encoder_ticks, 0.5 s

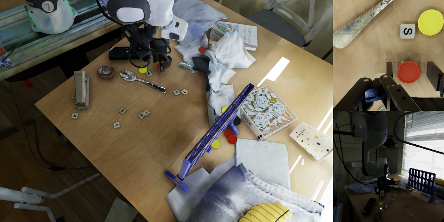R joints -8 27 30 -140 -43 159 -22, 399 229 28, 0 -1 -100, -100 10 0, 50. Camera 844 -68 676, -37 28 -89, 58 81 2
1962,2355,2394,454,1554,3862,1792,50

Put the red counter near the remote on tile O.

1885,2286,2489,426,1650,3824,1718,50
